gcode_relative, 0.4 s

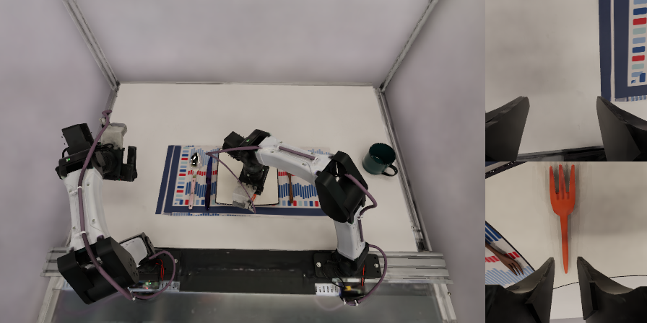R 268 -28 69, -1 -1 -100, 29 96 -2, 24. L 236 381 154, 54 -7 -84, -12 -99 1, 70. Camera -168 5 942, 49 1 -87, 2 -100 0

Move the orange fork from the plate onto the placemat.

T1 G91 G1 X0.6 Y0.2 Z-6.6 A0.1 B-0.1 C0.0 S23.7
T2 G91 G1 X0.0 Y0.0 Z0.0 A0.0 B0.0 C0.0 S69.9
